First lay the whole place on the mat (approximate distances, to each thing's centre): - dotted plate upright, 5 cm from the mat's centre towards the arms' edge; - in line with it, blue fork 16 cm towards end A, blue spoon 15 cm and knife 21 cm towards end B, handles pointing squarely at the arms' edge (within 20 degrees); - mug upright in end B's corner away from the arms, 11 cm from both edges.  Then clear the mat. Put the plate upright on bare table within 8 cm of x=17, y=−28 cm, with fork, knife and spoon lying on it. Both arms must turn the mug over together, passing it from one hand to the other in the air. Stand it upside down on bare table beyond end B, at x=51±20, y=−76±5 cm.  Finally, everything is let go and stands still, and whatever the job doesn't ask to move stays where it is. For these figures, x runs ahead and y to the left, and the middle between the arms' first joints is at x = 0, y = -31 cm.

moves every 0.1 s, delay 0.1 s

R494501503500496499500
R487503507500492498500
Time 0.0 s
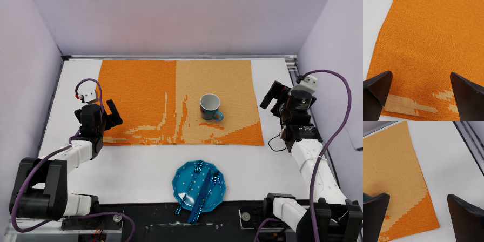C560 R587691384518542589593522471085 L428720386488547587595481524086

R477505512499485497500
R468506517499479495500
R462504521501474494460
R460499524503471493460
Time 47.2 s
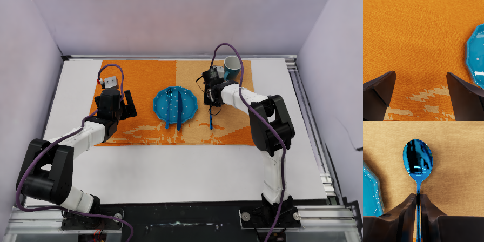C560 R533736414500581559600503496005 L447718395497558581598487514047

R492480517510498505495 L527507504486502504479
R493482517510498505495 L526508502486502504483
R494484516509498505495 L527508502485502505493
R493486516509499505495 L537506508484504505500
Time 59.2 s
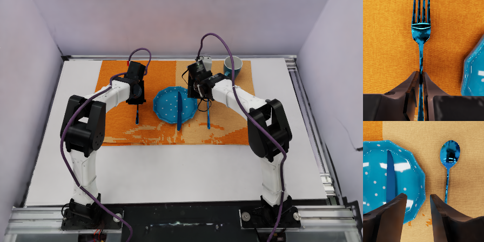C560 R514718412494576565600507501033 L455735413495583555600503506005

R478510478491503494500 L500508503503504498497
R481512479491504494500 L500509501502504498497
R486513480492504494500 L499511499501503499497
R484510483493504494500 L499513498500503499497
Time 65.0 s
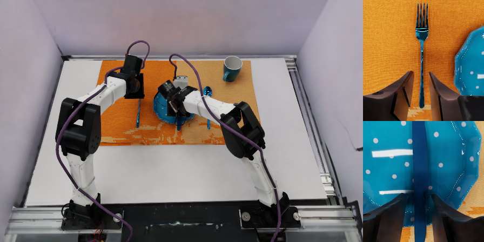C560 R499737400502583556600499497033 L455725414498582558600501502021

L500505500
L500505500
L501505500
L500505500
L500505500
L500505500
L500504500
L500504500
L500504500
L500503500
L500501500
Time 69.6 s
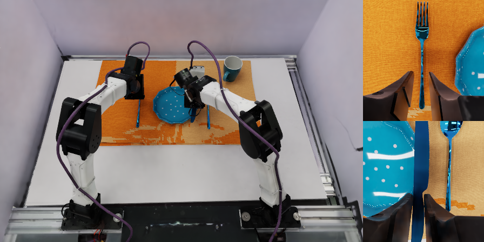C560 R519725402508582556600495493015 L455726414498582557600501502021

R526486506505493504490
R527486507506493504490
R536488505506493504490
R530485506506494504490
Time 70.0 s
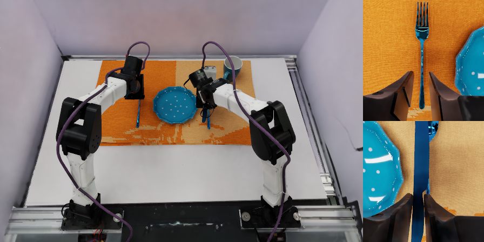C560 R530726403507581558600495494015 L455726414498582557600501502021

R529487508507494504490
R526492508507493504490
R531499506506493504490
R524508505505493503490
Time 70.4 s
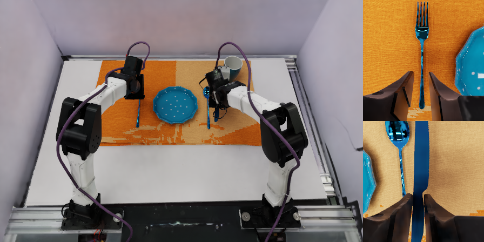C560 R540727405507580560600496494015 L455726414498582557600501502021

R513511506506494504490
R500511505506493504490
R493510505506493504490
R493505505505494504490
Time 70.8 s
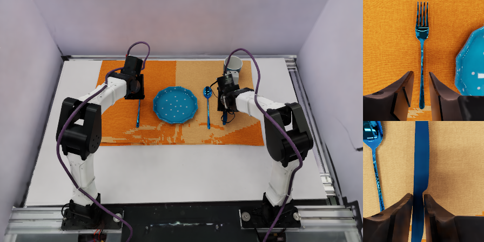C560 R547733405506579561600497494015 L455726414498582557600501502021

R493507504504494503490
R493510501502495502490
R494513499501495502490
R495515498500495502490
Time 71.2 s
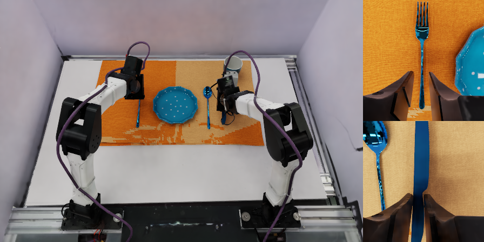C560 R547734407505576564600498495015 L455726414498582557600501502021

R496515497499495502490
R495514498500495502490
R495513498500495502490
R496511498500496502490
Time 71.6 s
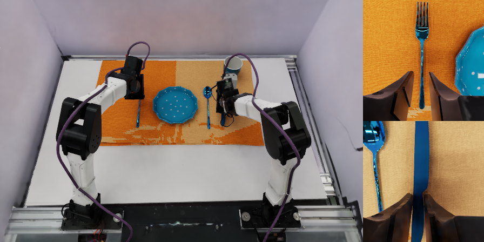C560 R547737407504577564600498495015 L455726414498582557600501502021

R496508498500496502490
R496505498500496502490
R496504497500496502490
R496504496499496501490
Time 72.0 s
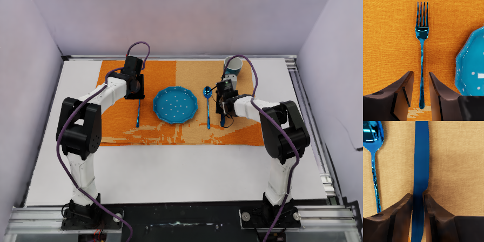C560 R546738407504576565600498495015 L455726414498582557600501502021

R496505496499496501490
R497503497499496501490
R497502498499497501490
R498500499
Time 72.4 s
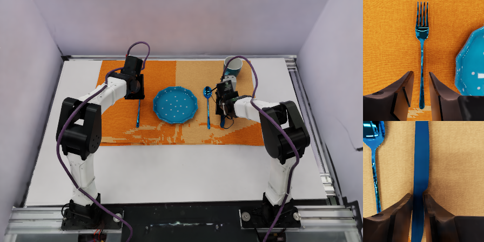C560 R546739406502577564600499498015 L455726414498582557600501502021

hold
hold
R501499501501500500517
R501499500501500500517
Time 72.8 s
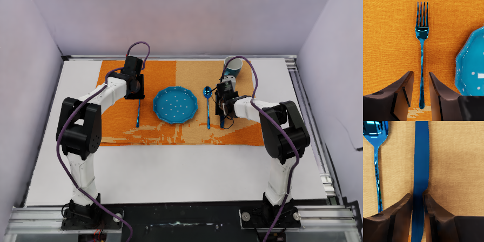C560 R545740406501577564600500499016 L455726414498582557600501502021

R501499500501500500515
hold
hold
hold
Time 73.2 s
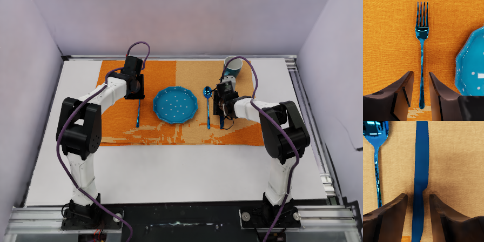C560 R545740406500577564600500500031 L455726414498582557600501502021

hold
R501491500
R501482500
R500466500
R500451501
R489447513498501500493
R479453521494501501493
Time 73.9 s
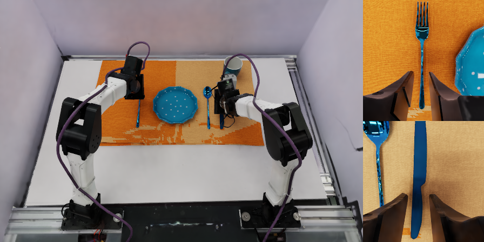C560 R545734406501577563600499500030 L455726414498582557600501502021

R480471516492501500495
R481501507487502499500
R481525495482501498500
R479528496482501498500
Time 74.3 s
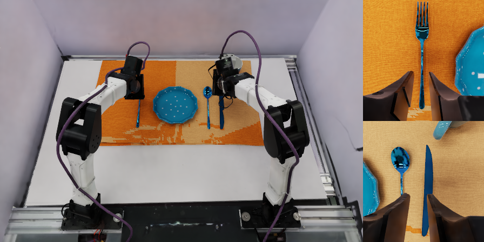C560 R541720416500577564600501499024 L455726414498582557600501502021

R478520499486501499500
R483510497491501500500
R485507497492502501500
R486507497493501501500
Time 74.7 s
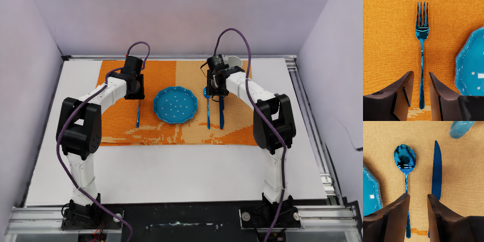C560 R537725418502583556600499498024 L455726414498582557600501502021

R485508499493501501500
R485510498493501501500
R484510497493501500500
R484509498493501500500
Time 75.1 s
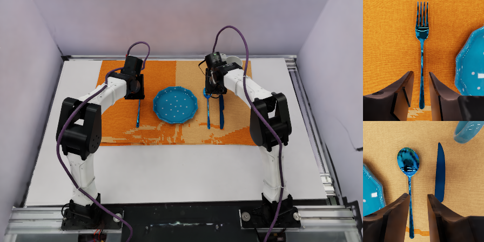C560 R535726420502585553600499498024 L455726414498582557600501502021

R486508497494501500500
R488507494495501500500
R491507492495501500500
R491505493496501501500
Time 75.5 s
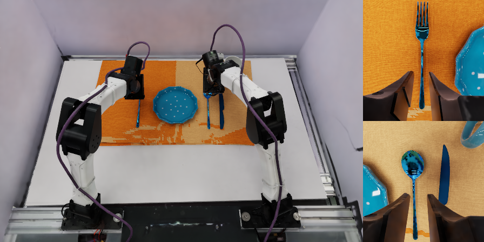C560 R534727421502586551600499497024 L455726414498582557600501502021

R491505494497501501500
R491505495497500501500
R492505495
R495504496
